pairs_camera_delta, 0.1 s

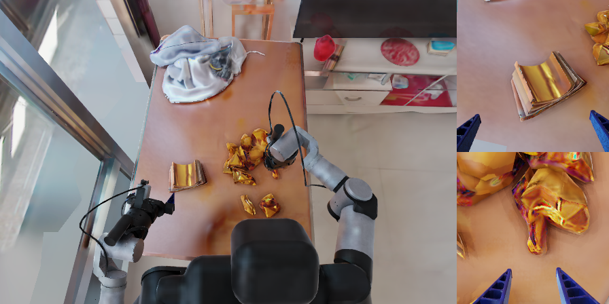R 208 69 1236, -2 29 96, 95 -29 11, 43. L -255 146 1075, 23 -50 84, 97 21 -14, 103. Camera 1258, -2 -39 -92

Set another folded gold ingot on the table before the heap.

R: position x=+3 y=+11 z=+29 rotation rx=-0.3 ry=+0.4 rz=+0.1 grip=-1
